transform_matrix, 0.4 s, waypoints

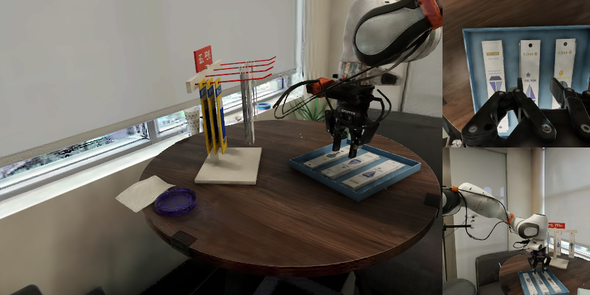R 574 -54 58, 4 10 -99, 95 -30 1, 47. Camera 302 626 386, 67 -63 -39, -71 -70 -9
matrix: 0.301 0.953 0.044 0.574 0.948 -0.304 0.098 -0.054 0.106 0.012 -0.994 0.058; gripper: 0.047

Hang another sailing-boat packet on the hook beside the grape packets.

matrix: 0.285 0.959 0.000 0.569 0.959 -0.285 0.002 -0.058 0.002 0.000 -1.000 0.039
